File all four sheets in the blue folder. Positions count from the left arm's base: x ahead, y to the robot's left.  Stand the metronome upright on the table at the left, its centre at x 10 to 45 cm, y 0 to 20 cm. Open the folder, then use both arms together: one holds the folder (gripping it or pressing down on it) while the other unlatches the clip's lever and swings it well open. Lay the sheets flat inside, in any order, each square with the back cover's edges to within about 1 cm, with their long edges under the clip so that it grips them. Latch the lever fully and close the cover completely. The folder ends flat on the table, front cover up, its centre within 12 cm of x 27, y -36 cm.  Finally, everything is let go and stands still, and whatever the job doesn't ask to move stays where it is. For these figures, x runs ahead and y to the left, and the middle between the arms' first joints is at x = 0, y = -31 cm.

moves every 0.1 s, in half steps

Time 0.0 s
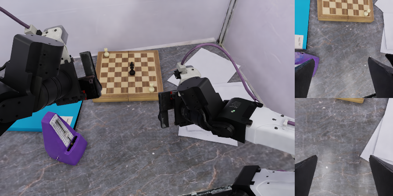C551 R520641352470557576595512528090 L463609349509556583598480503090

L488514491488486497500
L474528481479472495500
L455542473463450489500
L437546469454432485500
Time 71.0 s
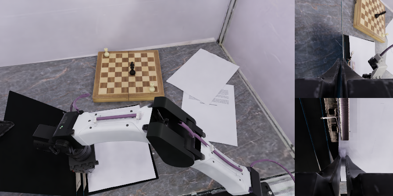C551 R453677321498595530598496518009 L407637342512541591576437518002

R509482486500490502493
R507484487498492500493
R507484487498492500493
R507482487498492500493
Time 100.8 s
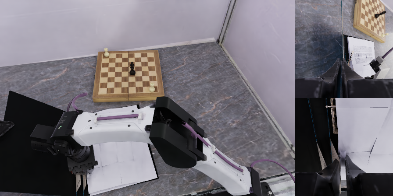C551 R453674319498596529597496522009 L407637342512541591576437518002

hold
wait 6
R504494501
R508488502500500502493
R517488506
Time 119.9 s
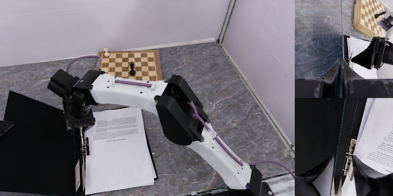C551 R441663349465589528590525536033 L406637342512541591576438518002

R502460554524516504500
R505466550522516501500
R506472543520512501500
R504472534516510502500
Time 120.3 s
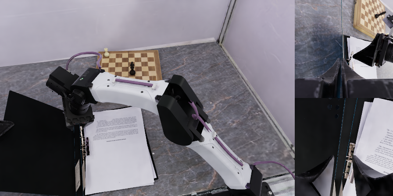C551 R440662353466588534591523533033 L406637342512541591576438518002

R504480526512506501500
R502482519510504502500
R499482512505502503500
R498482508503502505500
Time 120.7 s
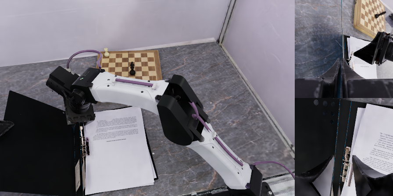C551 R441662355468587538593520532033 L406637342512541591576438518002

R497482505
R495482503
R496484499
R495488497
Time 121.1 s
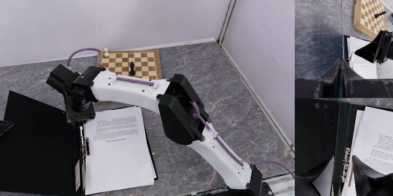C551 R441660356467586539592521532033 L406637342512541591576438518002

R497492497
R499502496
R501506496
R501508496
R501508494
R501508496
R501508496
R501508496
R501508496
R501508496
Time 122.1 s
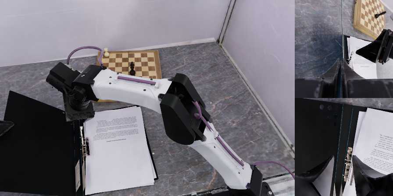C551 R441658356466585539592522532033 L406637342512541591576438518002

R522514474495504486500
R542520454489510475500
R563520414484516461500
R580518379481520448500
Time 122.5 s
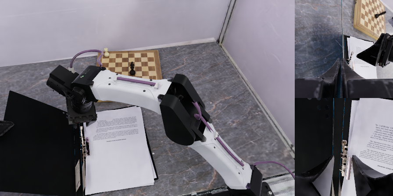C551 R445660351474590536595517526033 L406637342512541591576438518002

R564506357483518451500
R551502352486516454500
R536530371490512463500
R532568390493510468500
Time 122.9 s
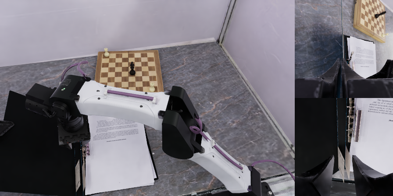C551 R446655330484594530597509522033 L406637342512541591576438518002

R543596420497506469500
R550604444499502469500
R540576470504500476500
R518536492505500489500
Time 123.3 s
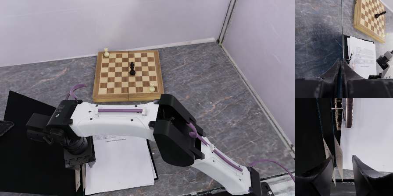C551 R451667320496596527598498521033 L406637342512541591576438518002

R506514501507500496500
R510512502508500494500
R512512501506500491500
R516514500506498491500
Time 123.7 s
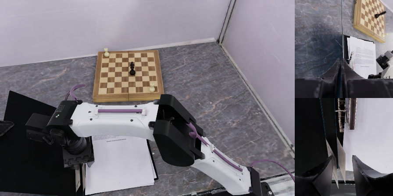C551 R450667321495596528598499520033 L406637342512541591576438518002

R515512497504498491500
R515512497504498493500
R509506496
R506506499
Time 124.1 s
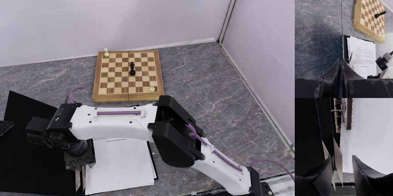C551 R452669320497595530598496521033 L406637342512541591576438518002

hold
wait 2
R496512501
R489526502499500504500
R492538500
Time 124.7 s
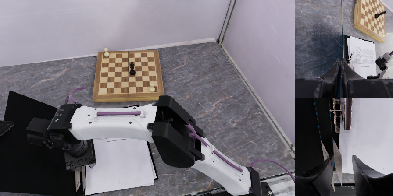C551 R452670320498595530598495521033 L406637342512541591576438518002

R496548499
R496542501500500502500
R492532500
R489520502
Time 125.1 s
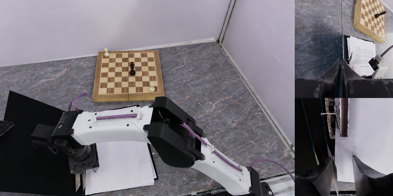C551 R453676320499595530598494521033 L406637342512541591576438518002

R494516501500500502500
R496510501
R496508501
R496508501500500502468
